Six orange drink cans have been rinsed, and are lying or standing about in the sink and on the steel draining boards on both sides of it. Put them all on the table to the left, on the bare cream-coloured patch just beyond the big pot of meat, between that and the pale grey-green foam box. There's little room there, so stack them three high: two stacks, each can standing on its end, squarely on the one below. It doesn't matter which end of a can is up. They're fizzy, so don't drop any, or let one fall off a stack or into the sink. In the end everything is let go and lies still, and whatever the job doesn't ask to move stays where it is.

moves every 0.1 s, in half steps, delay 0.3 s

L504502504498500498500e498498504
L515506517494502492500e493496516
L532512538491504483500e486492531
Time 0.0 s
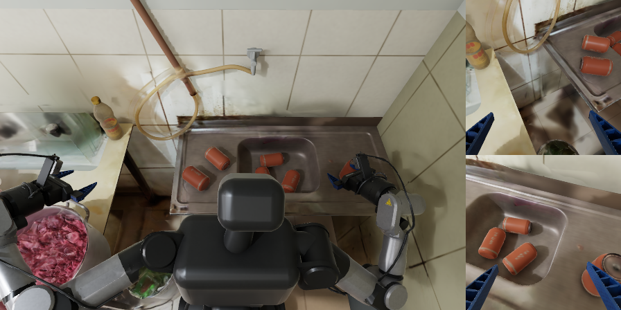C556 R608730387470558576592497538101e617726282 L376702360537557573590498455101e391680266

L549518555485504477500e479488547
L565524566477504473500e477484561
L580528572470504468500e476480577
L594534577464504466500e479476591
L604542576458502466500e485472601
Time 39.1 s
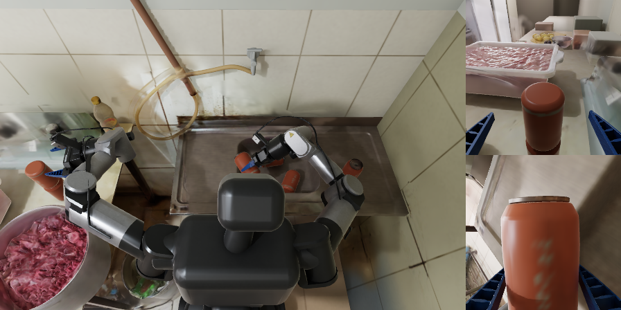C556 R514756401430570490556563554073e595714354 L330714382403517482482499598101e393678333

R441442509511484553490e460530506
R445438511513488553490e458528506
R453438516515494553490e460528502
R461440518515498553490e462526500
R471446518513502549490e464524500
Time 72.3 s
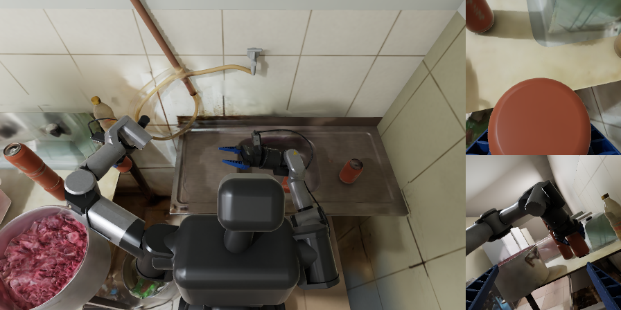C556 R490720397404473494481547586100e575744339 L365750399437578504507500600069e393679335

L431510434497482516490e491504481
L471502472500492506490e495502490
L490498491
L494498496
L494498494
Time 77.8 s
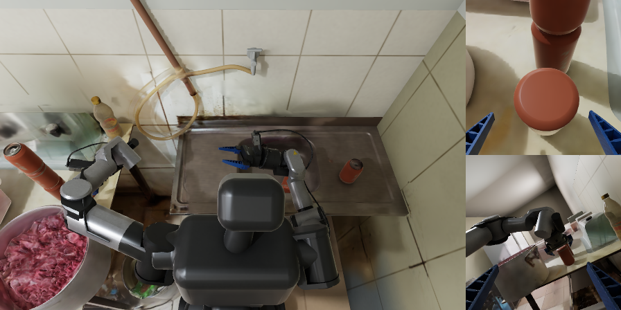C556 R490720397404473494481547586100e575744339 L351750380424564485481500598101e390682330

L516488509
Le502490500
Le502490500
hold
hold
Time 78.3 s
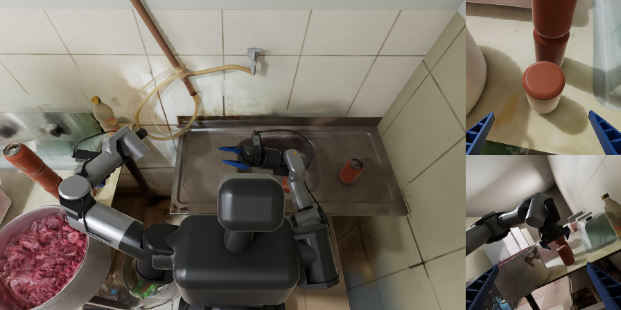C556 R490720397404473494481547586100e575744339 L359741382424564486481499598101e391679331

hold
hold
hold
hold
hold
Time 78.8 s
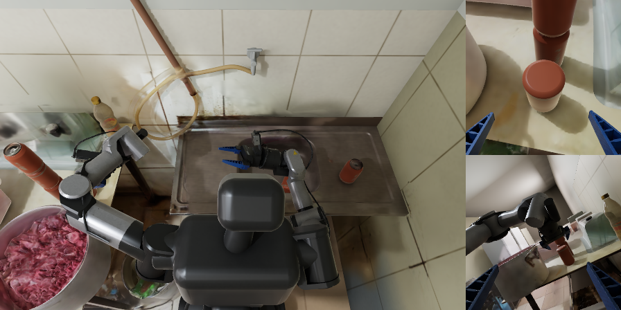C556 R490720397404473494481547586100e575744339 L359741382424564486481499598101e392678331

R496504496504498496500e506494506
R485518489521492483500e516472529
R481536487540484466500e531440556
R496550494555478451500e540408574
R525558513563478443500e546386577
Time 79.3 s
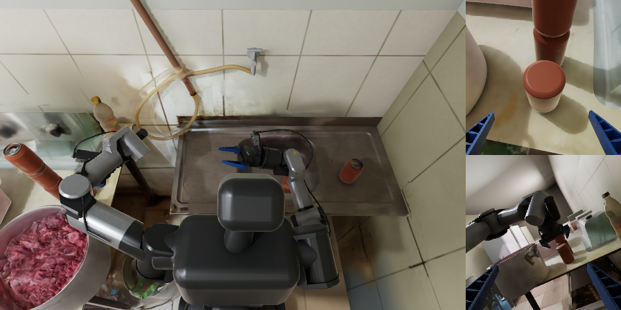C556 R489722396403478490482543588100e577739343 L359741382424564486481499598101e392678331

R558554535563482443500e545376564
R581538550555486449500e540382546
R585520553544492460500e530400530
R560506539527496475500e519436515
R527502515511498489500e506472506
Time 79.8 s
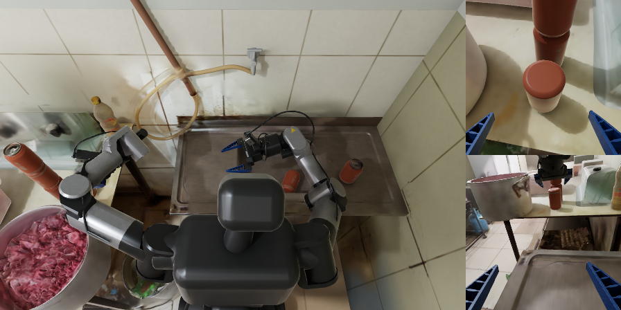C556 R498736401408532476476503597100e586719356 L359741382424564486481499598101e392678331

R504500502
hold
hold
hold
R500510498502498498500e498500500
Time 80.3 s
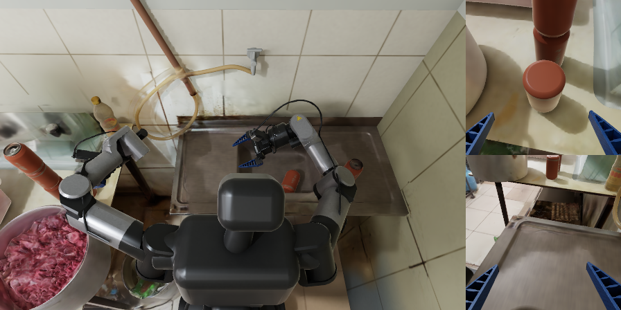C556 R505737406413545479474494596100e590707359 L359741382424564486481499598101e392678331

R504536496507494488500e494496504
R510570495513488477500e487490509
R522600495520480465500e481484513
R542620496526472457500e475480517
R566628500529464449500e473476517
R594626505529460443500e473474517
R619612514529456439500e473472515
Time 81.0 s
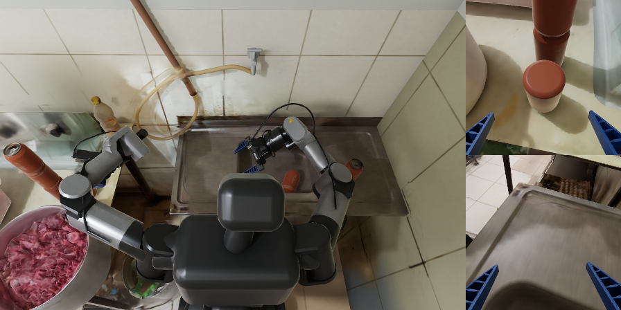C556 R511756405429567476458487590100e587705361 L359741382424564486481499598101e392678331

R643594524527452439500e475470513
R654566532523452439500e477470513
R658538539519456441500e479470509
R646512540515460447500e484472507
R626496539510466454500e486476505
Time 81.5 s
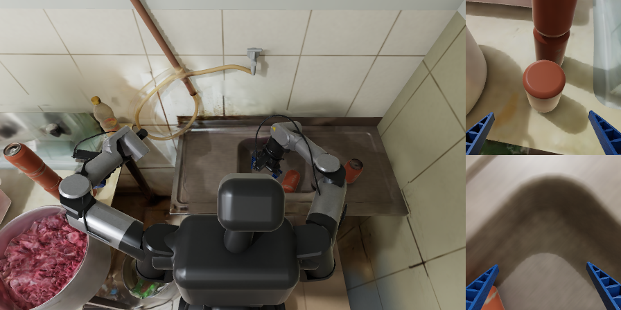C556 R544784409484597480422500562100e580698365 L359741382424564486481499598101e392678331

R594488533508474466500e490482503
R557488521505486480500e496488502
R522494509502494492500e498496500
R504498502
hold
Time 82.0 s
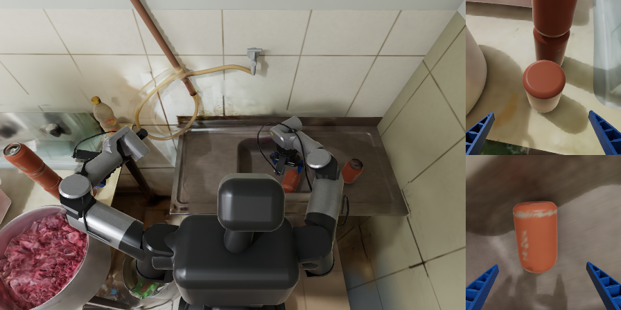C556 R572784417523597489412525540100e577694366 L359741382424564486481499598101e392678331

hold
hold
hold
R502516502e494512502
R510556501e486538501
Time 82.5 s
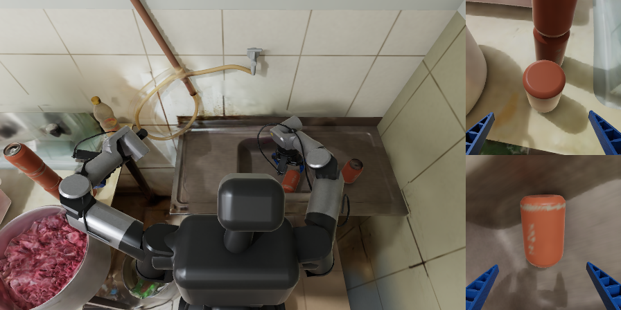C556 R573784417524597489412526539100e577694366 L359741382424564486481499598101e392678331

R520600495498502502500e476566497
R529622484e470582492
R531614478498502498500e475578489
R521578479e483554489
R509536486e492524494
R500510496
